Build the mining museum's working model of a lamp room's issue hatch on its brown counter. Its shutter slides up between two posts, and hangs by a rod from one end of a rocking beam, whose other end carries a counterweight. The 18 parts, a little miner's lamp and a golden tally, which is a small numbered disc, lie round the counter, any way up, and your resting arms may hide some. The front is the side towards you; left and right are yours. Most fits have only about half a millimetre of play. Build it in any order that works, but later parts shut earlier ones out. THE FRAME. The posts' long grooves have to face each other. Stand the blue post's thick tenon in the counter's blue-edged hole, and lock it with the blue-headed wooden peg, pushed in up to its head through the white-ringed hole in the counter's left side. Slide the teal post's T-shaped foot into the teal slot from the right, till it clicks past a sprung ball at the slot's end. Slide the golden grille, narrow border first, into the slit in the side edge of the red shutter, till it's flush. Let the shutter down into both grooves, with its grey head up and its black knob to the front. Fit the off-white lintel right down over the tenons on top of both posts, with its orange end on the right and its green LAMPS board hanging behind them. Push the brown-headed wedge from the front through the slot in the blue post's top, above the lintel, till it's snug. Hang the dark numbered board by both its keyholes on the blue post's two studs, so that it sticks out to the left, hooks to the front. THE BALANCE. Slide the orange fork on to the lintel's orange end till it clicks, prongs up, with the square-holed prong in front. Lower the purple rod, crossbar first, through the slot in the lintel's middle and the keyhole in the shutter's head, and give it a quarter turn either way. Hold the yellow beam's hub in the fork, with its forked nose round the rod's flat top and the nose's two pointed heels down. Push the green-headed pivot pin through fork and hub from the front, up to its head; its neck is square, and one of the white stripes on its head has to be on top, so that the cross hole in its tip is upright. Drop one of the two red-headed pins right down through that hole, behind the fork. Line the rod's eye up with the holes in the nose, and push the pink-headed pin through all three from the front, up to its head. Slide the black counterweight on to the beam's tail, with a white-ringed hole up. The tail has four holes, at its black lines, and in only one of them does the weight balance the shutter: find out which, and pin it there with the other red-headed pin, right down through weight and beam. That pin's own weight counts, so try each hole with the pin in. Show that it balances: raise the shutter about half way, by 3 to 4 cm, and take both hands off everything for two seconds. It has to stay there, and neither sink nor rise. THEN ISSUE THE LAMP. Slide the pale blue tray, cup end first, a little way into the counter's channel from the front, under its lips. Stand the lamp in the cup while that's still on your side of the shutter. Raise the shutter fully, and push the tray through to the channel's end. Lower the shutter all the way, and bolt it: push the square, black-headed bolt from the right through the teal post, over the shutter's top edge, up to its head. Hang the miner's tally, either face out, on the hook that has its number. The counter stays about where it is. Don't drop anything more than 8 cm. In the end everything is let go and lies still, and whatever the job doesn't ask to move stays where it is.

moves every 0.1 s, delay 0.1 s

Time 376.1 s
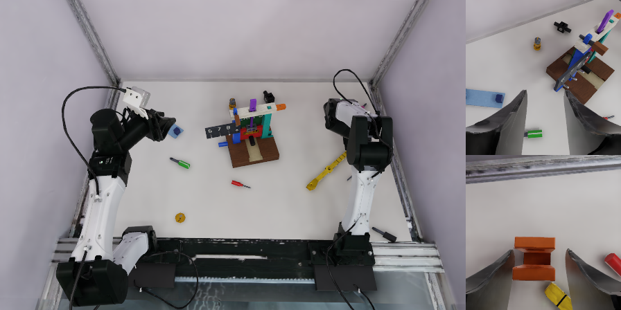C561 R620734394588547492491500400052 L450665378556515581583489445036

R502498503502503501500
R503499503502503501500
R502500501
hold
hold
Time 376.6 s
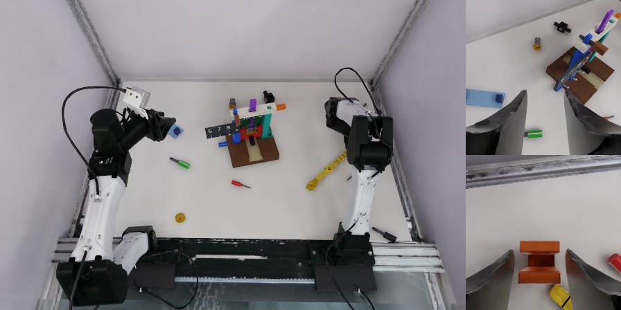C561 R621733395587548491489502401052 L450665378556515581583489445036

hold
hold
hold
hold
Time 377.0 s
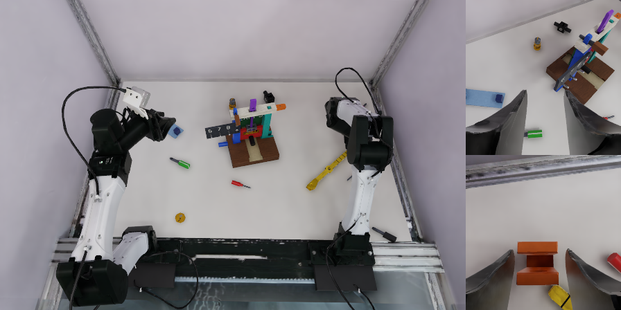C561 R621734394587548490488502401052 L450665378556515581583489445036

R500500500
R495494501500497500500
R490488502500494500500
R484479502500490500500
R480471502501488500500
R479465502502487499500
R481463505503488499500
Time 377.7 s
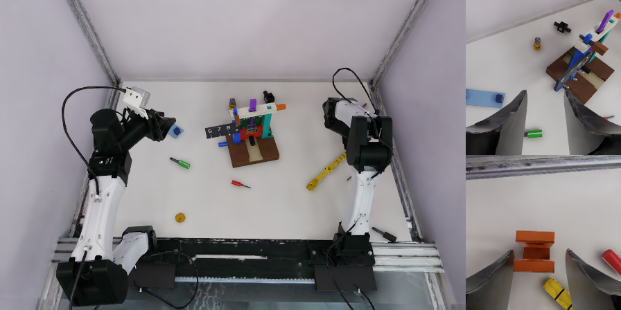C561 R617730394587549496495500400052 L450665378556515581583489445036

R488472503503491499500
R495482500501494499500
R498489498500496499500
R499490498501497499500
